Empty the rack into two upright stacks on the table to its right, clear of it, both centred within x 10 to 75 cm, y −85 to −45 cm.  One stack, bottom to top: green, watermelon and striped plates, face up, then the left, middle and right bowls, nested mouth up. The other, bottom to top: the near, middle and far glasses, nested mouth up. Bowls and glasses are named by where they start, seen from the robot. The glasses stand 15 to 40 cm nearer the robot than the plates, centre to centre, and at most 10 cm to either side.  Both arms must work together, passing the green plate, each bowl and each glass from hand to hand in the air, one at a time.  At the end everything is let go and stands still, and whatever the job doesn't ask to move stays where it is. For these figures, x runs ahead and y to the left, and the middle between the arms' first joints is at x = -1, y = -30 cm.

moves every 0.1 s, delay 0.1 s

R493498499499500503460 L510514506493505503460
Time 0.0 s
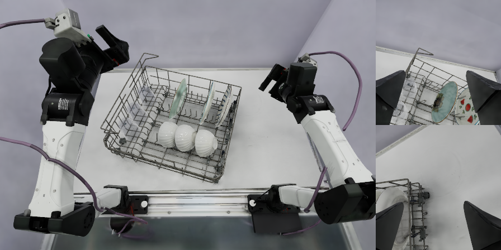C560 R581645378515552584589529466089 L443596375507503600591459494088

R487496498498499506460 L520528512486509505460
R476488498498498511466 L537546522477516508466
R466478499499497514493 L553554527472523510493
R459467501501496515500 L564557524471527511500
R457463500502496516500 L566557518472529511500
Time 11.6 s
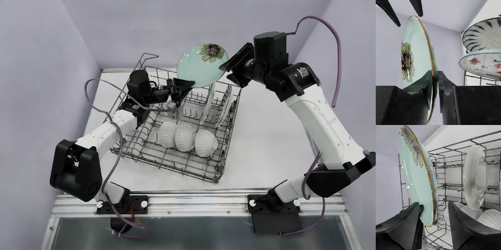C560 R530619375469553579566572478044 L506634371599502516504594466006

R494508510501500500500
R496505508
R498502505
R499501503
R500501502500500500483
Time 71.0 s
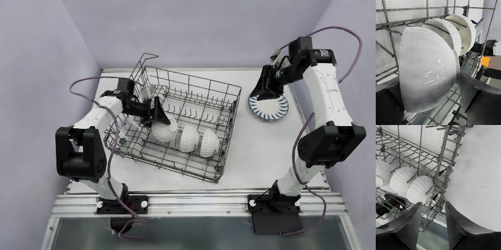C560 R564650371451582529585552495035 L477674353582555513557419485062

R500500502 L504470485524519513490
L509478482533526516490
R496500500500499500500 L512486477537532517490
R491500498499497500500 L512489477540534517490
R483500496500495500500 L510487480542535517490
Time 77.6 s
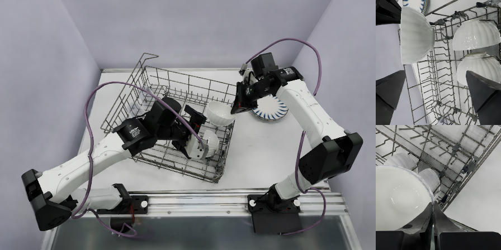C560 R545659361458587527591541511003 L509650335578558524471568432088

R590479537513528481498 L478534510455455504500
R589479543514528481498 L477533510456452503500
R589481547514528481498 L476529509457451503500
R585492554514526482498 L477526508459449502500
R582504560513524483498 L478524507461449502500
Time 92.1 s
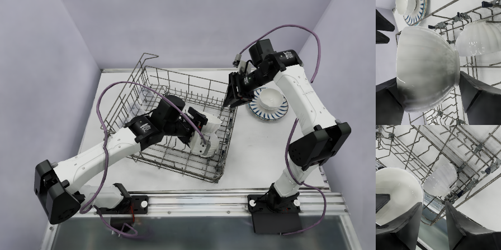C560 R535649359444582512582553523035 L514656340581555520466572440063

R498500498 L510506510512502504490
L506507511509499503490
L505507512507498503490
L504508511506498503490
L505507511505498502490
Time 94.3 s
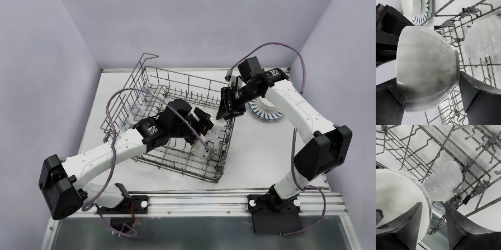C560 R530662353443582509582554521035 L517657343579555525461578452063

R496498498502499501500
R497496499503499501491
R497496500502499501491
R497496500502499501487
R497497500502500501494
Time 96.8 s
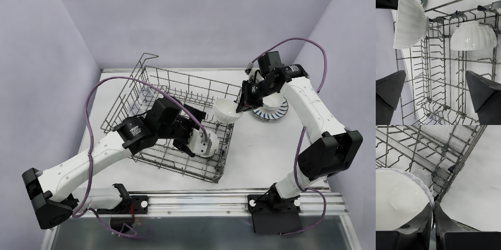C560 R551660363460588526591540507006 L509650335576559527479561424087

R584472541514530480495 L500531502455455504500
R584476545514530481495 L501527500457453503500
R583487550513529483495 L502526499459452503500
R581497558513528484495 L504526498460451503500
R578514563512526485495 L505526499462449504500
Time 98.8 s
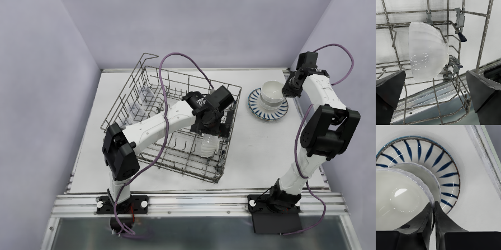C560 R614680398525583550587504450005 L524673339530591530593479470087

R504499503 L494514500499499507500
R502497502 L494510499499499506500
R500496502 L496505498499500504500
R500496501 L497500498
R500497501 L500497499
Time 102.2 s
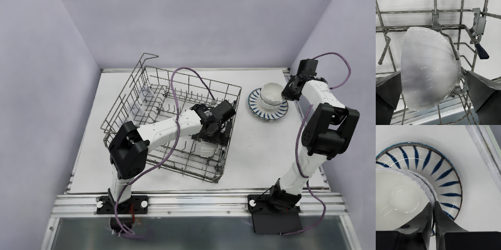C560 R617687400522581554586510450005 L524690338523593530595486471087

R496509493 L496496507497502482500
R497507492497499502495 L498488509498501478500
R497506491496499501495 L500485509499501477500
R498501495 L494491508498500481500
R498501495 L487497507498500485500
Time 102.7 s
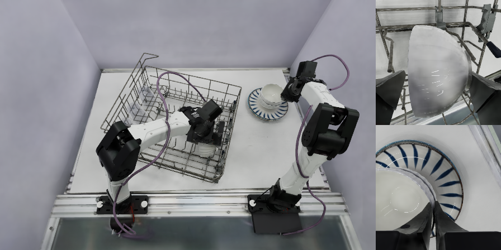C560 R616689400521581554586511450005 L521692338537590524592470473088

R499501495 L489498506499500490500
R499501496 L492497504500500493500
R499500497 L495498503501501497500
L496498504
L496498504
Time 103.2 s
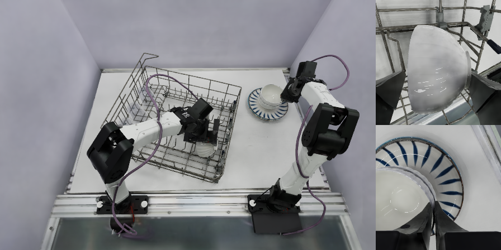C560 R616689399521582553586511450005 L520692339545587522589461475088

L496498504
L496498503
L496498503
L496499502
L497500502
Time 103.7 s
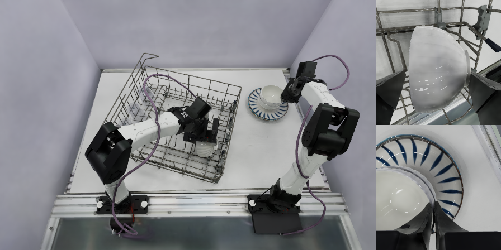C560 R616689398520583552586510450005 L519691339547585522587459474088

hold
hold
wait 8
R501499501501501500521 L499501500500499501494
R500499501501501500521 L500501500500498501494
R500499499500501501519 L503500499500498501460
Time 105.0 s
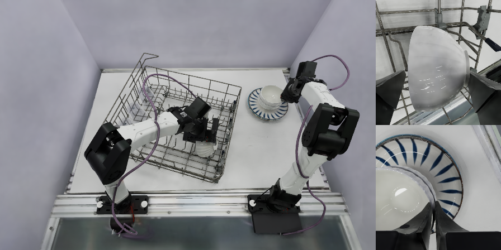C560 R616689398520583553586510450015 L519691339548585522587458473086

R500501498499501501500 L505499498500498502460
R499497494497500502500 L506498498500499502460
R496492492495500502500 L503499499500499503460
R488479490495497505500 L505495499499500499460
R481464492496495507500 L508491499498500496460
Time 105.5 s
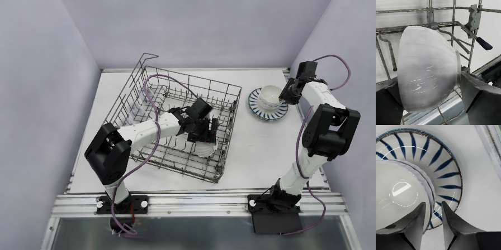C560 R615689396519585550586510450025 L522690338550584522586456474064

R461454490497488512511 L508486499497501490490
R444451485496483517511 L509480499496501485490
R424455475493477522508 L509477499495501480490
R412460468491473525500 L509473499495502476490
R411462460489473526500 L510472499495502474490
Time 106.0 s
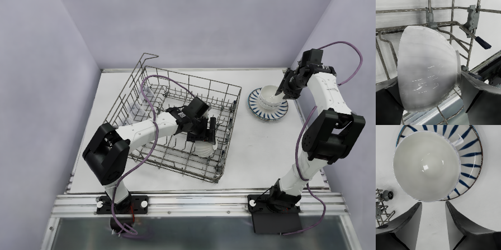C560 R601672392499587549590521463036 L521689339555581519583450476064

R413460454489474527500 L511472500496503473490
R420456451490476526500 L511474499496503473490
R424452449491477525500 L510474498496503473490
R441457460495481519500 L509478498496503477490
R456465472498485513500 L506483497497502482490
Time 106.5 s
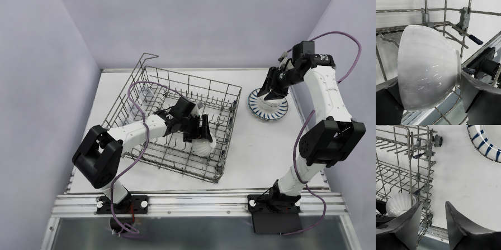C560 R572657377463586535589544486036 L519687340569570517572433482064

R474479485499491508500 L507486496498503487490
R486489493498495505500 L507489496499503490490
R492495498498497504500 L507490496499504492490
R494496500499498503500 L507490496499504493490
R494498501499498503500 L507491496499504493490
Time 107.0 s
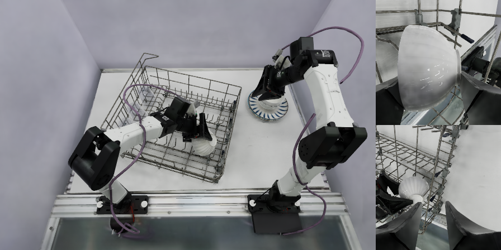C560 R565650371454583531586550493036 L519686340574565517567428484064

R495498502499498503500 L507491496499504493490
R495499502 L507491496499504493490
R496501502 L507492496500503494490
R498505502 L506493497500503496490
R499507502 L506493497500502497490
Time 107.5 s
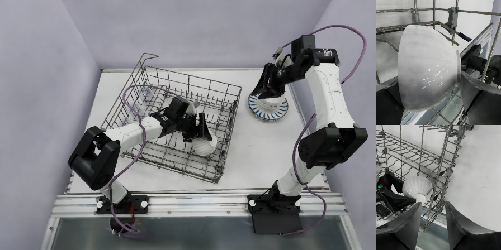C560 R564648371451581531585553495036 L519685339576563515564425484064

R500506502 L505494498
R500502501 L504494499
L503495501
L502496502
L502496502
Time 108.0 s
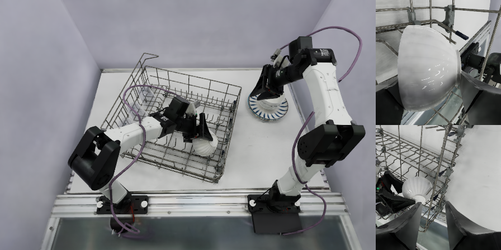C560 R564650372451582529585553494036 L519684339578561513563424483064

L502496502
L502496502
L502496502
L501496502
L501496502
L501497502
L501498501
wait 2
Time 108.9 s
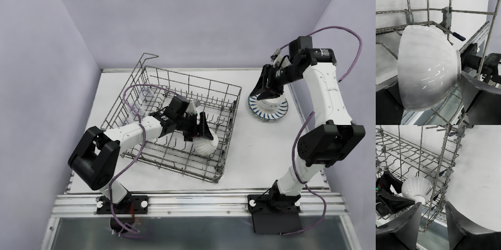C560 R564650372451582529585553494036 L520683339578561514562424483064

hold
L500497499500501497490
L501494499499501494490
L498492498498501491490
L495492497497501490490
L492493494495501492490
L489494491494500495490
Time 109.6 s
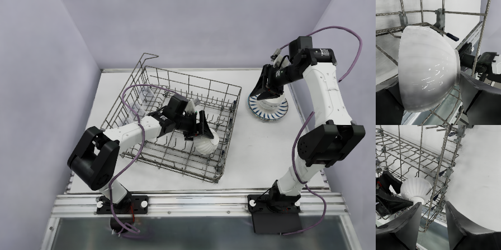C560 R564650372451582529585553494036 L520681340582556513558420483063

L487492489494500502490
L485490487495500507490
L485482488500503512490
L486472492507506515490
L489466498522513515490
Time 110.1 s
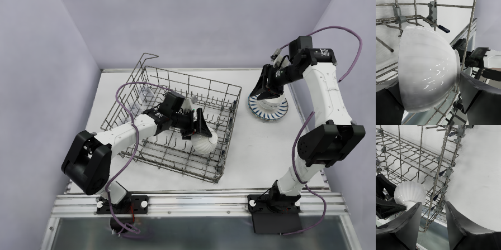C560 R564650372451582529585553494036 L518674339582557511558420485063

L490468497533520515490
R496499499501499499500 L490475494542527515490
R491500498501497499500 L489481494547532515490
R482500495501495499500 L489486499551533514490
R476501493500493500500 L490488503553533513490
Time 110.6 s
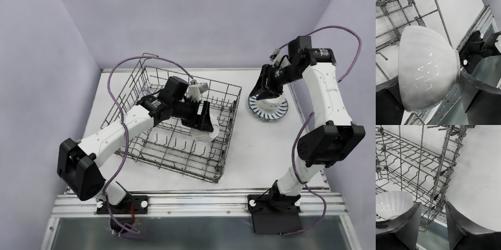C560 R562649371450582529585553496036 L518658340580558516554442439063

R474502492500492500500 L492495506555532513490
R474503491500492500500 L495500508556532513490
R474503491499492500500 L496504510556531514490
R474504490499492500500 L497510511556531514490
R474504490499491500500 L498514511556530515490
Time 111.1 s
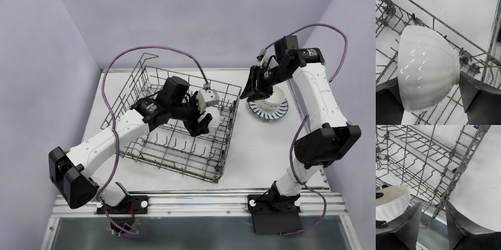C560 R552648367447582523585553507036 L516653341581555519525497403063

R474504489499492500500 L499514511556529515490
R474505489499492500500 L501509511557529515490
R474504489499491500500 L503504510558529515490
R474504488499492500500 L504501508556528514490
R475504488499492500500 L504500506555527514490
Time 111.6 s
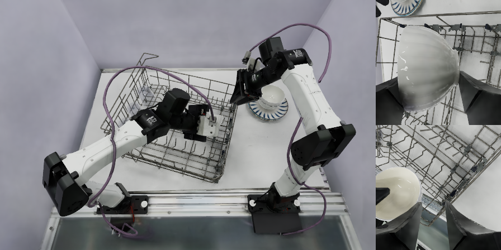C560 R541648362445582517583553517036 L516656342581554522486554417063

R479505490499493500500 L502505502542520511490
R483505492499494500500 L500508499530514509490
R491505497499497500500 L499509500518507506490
R496505500 L499508502512503505490
R499505502 L499508503508501503490
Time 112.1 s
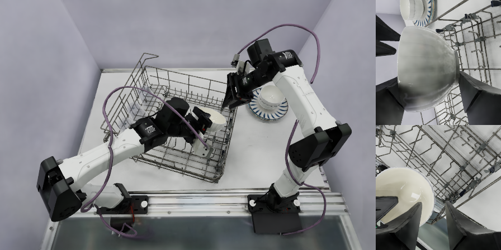C560 R534648358444582512581553524036 L517655342582553523465578448063

R499504502 L499509503506500503490
R499505502 L499509502504499503490
R499505502 L498510502504499503490
R499504502 L498509502503499502490
R499504502 L498506502
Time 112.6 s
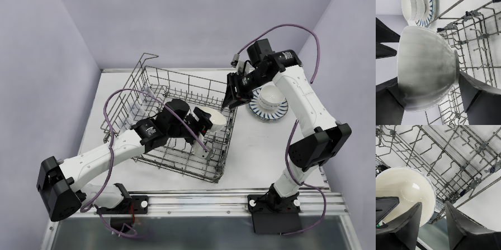C560 R534648358444582512581553525036 L517656342581553524463579452063

R499504502 L499501502
R499504502 L500497501
R499504501 L501497500
R500504501
R500504501
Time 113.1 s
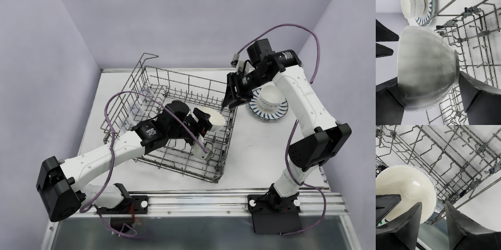C560 R534648359443582512581553525036 L517657343581553526463580454063

R500504500
R500503500
R500502499
hold
hold
hold
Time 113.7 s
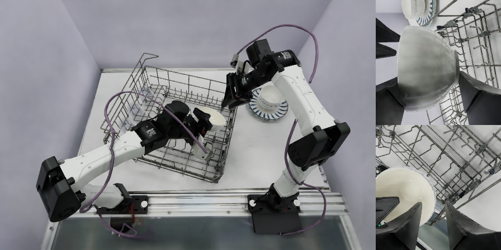C560 R534649359444582511581553524036 L517657343581553526463580454063

hold
hold
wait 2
R496505501503502500500
R492510503506505500500
R489515497506505500500
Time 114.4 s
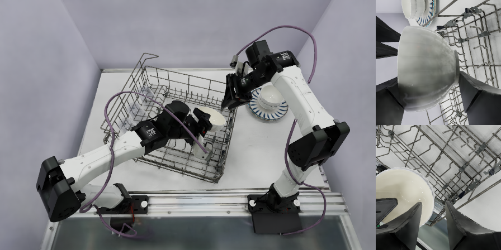C560 R533652359444582510582553523036 L517657343581553526463580454063

R489510492508506499500
R491502492508505500500
R494501492507504500500
R496499496506504500500
R498501496504503499500
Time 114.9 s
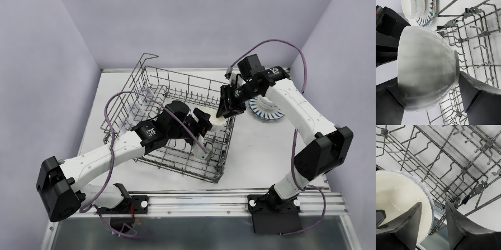C560 R529660353445583512583551522036 L517657343581553526463580454063

R499497498504503499500
R500494499504502499500
R501493500504502499491
R502492500504502500491
R502493500504502500487
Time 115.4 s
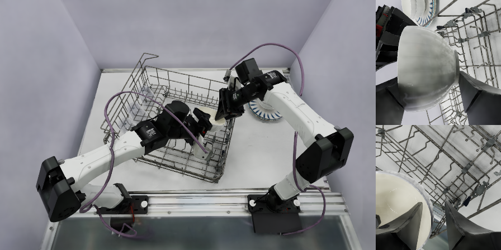C560 R529662352446583513583551522031 L517657343581553526463580454063

R502493499503502500493
R501492500503502500490
R501492500503502500494
R501492500504502500480
R501493500504501500483
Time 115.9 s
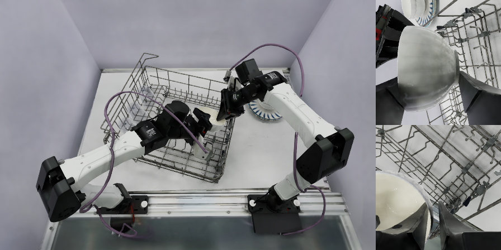C560 R528662352446583513583551521013 L517657343581553526463580454063

R501496500503501499491
R501499502501501499495
R500501502500500499495 L498502500499499501527
R500501501500500500495 L498502500499499501527
L496502499499499502525
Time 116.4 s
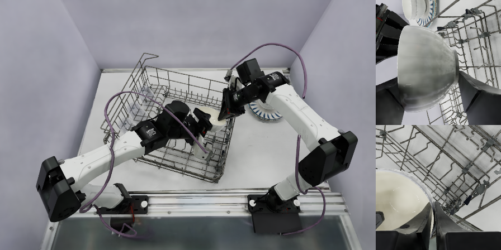C560 R529660352447583516584549522006 L517657342581552526463581454073

R498499500 L495502497
R498499498 L489501492498499503500
R498500497499498501495 L483500487497499505500
R506498501498498500495 L473498481496498507500
R513497505498498499495 L466498477495498509500
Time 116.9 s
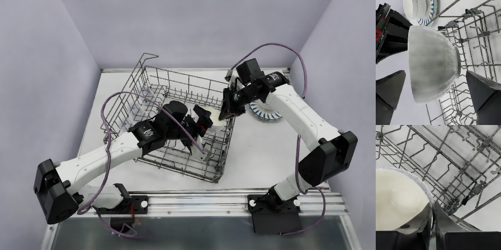C560 R529661352448584517585548522006 L515655341581552526463581454088

R534491514500504495495 L456506487492493515495
R551484523502511492495 L450515498490489520495
R568477530506518488495 L440528518486483528500
R578473530509523485495 L430538531483479533500
R581477532510525483495 L420544535479477538500
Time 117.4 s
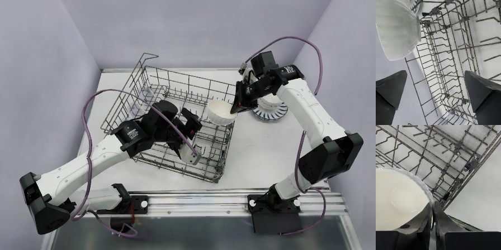C560 R544657359457586526590541512006 L502654338571565527457571444083

R583480535512527483495 L415547529475478539500
R583484540512527482495 L410540517472479539500
R584487544513528482495 L407533508470480537500
R582492550513527483495 L406526499469482535500
R581500556512526483495 L406521494468483532500
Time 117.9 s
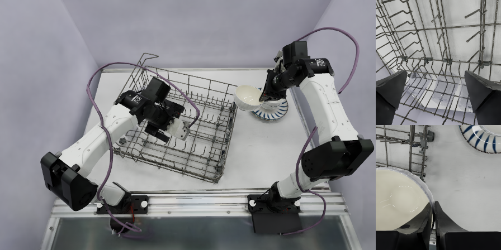C560 R574653372487588545596522484006 L474667352533592521457534416083

R580510560510524484495 L417520494472486526500
R578515561510523485495 L428519496476489521500
R576517559510521486495 L447523497483494514500
R574517556511520487495 L461526499489497509500
R562518548510516489495 L472524495491499506500
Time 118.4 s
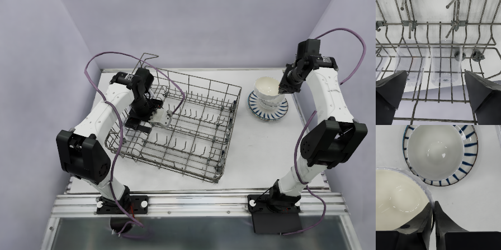C560 R600662389514586549591508460006 L449674356510600502471505405083

R552521540509513492495 L477525489491500506500
R534519526506508495495 L483520489491500505500
R520520515503505497495 L487515490492501505500
R512515507502503498495 L488510492493501504500
R509511505501503498495 L489509491493501504500
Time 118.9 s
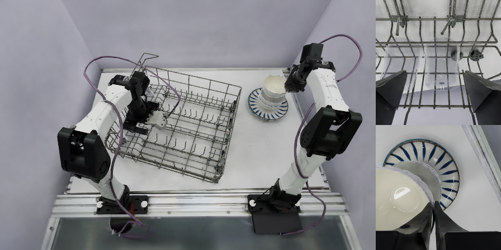C560 R613672398524583550587505450006 L446679355508600499472502404083

R509505506501502498495 L488509491493501504500
R509501507502502498495 L488509490493500504500
R509501506502502498495 L489508490493500504500
R509501506502502498495 L493505491495500503500
R509501506502502498495 L496502493496501502500
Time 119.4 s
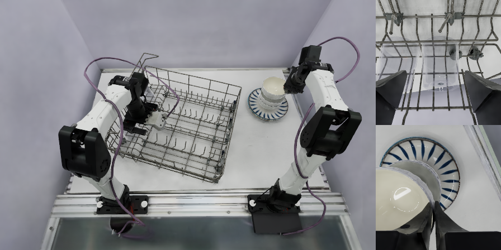C560 R613673398524583550587505450006 L443681355506600497472499404083

R508501504 L498500494
R505501502 L499499496
R502499501 L500499498
hold
R499499500
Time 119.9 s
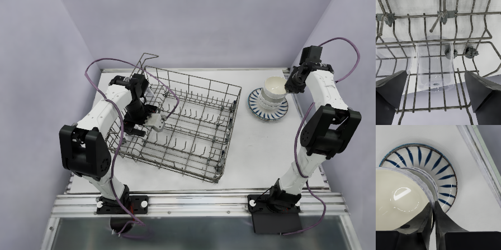C560 R616674399526582550586504449006 L443681353504600493471495405083

R498499499
R498499499
R499499499
hold
R499499499
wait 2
R497501503502496503495 L495505507503500500500
R495504506505493505495 L489511513504501499500
R496509505505492506495 L486517513504501499500
R499512502505492507495 L487522511503501500500
R501508501504495505495 L489522508
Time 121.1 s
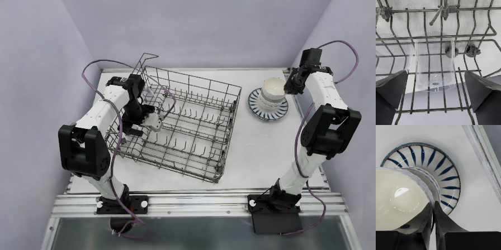C560 R615677400522583552587507452006 L439683354505600494472496404083

R501503502504497503495 L489520507501502500500
R499500503504498501495 L486514507
R497501503504498501495 L485511507
R496502501503498501495 L488508506501501500500
R497502500502498501495 L490507505
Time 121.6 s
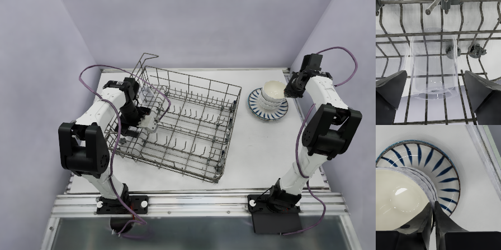C560 R616682399519583553588510453006 L434689356505600494472496404083

R497499501502498501495 L494506503
R497499499 L497505503
R497499499 L499504502
R497499499 L499504502
R497499499 L499505502501500501460
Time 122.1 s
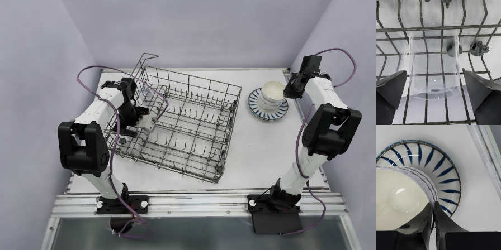C560 R616683400519582553588510454006 L432689356505600494472496404083

R497499498 L499505501500500501460
R497499498501499501521 L499505499499500501460
R497499498500499501521 L499505495498500501460
R497499497499499501519 L500499492497499501460
R498499494 L500493488495499501490
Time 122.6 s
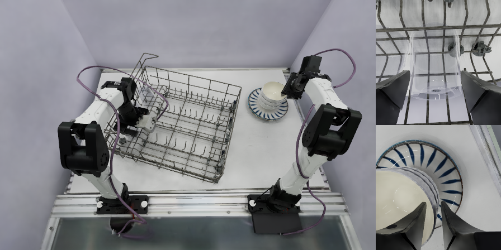C560 R616683400518582555589511455025 L432690357505600495471496404073

R497493492497500502500 L504480485496498500490
R496487491496500502500 L507468482497498500490
R490473497500500505500 L515451482501496498490
R485458507505500507500 L523437484506495497490
R465448521515499514500 L536430493514491490490
